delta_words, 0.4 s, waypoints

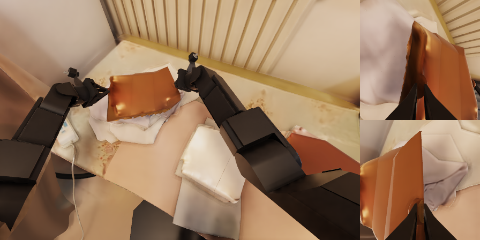R -18 500 469, -57 69 45, 81 56 16, 9. L -306 499 433, 45 62 64, 72 -68 16, 9. Base. Camera 710, -1 86 51, 100 1 0

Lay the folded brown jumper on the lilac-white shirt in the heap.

R tipaway 0 close 9 L right 0 tipaway 0 close 9 B502495523
